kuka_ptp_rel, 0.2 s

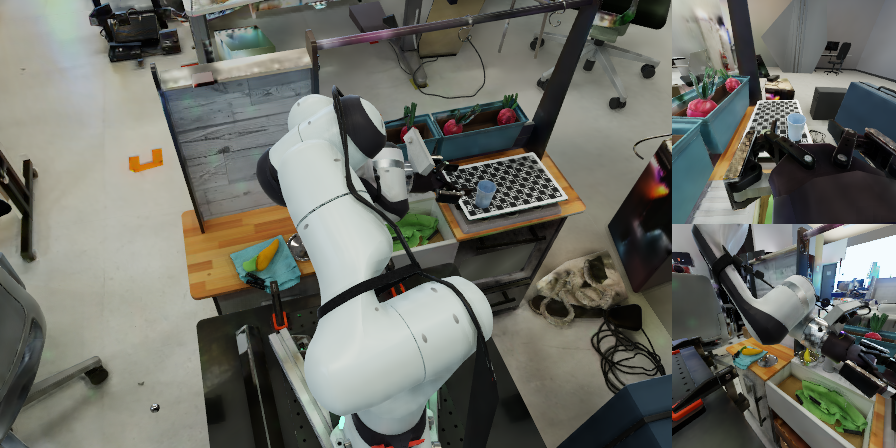R joints 15 71 -37 -94 -66 134 -32, 569 -387 153, -1 -97 -25, -100 0 5, 85. Camera -274 148 1166, 60 -14 -79, -22 -98 0

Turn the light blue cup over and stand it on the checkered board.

PTP_REL {A1 -0.44, A2 -0.35, A3 0.58, A4 0.05, A5 -0.61, A6 -0.48, A7 0.16}
